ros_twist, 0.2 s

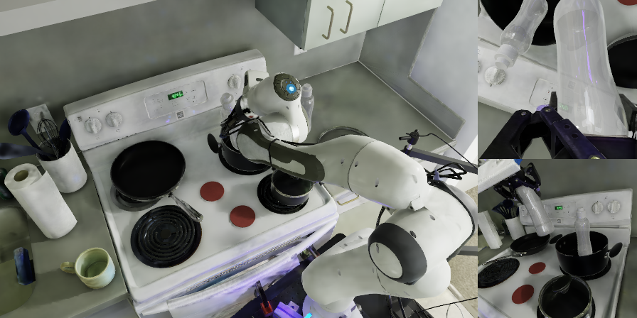R 527 -35 324, 64 -2 -76, -19 96 -18, 67. Camera -173 477 1147, 51 -39 -76, -61 -79 0

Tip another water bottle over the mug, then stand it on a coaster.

twist: {linear: {x: -0.018, y: 0.143, z: 0.026}, angular: {x: 0.05, y: 0.08, z: 0.04}}
gripper: {position: 0.028}
